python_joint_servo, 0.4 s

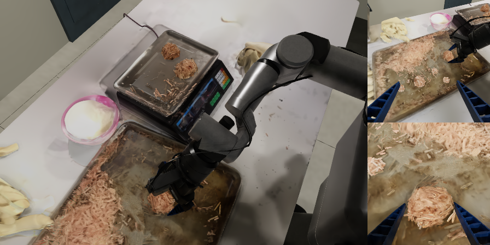R joints -102 -22 90 -81 103 -40 121, 422 194 14, 28 51 -81, 87 -49 0, 86. L joints 44 59 90 -122 -56 -81 -68, 243 414 269, 75 -31 -58, -37 -93 1, 101. Camera 288 341 770, 24 -46 -86, -87 -48 2
right.servo_j([-1.775, -0.389, 1.568, -1.408, 1.800, -0.705, 2.113])
right.gripper.move(0.086)
left.servo_j([0.771, 1.023, 1.564, -2.125, -0.983, -1.416, -1.187])
left.gripper.move(0.101)

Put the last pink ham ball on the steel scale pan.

right.servo_j([-1.775, -0.388, 1.570, -1.413, 1.812, -0.708, 2.131])
right.gripper.move(0.077)
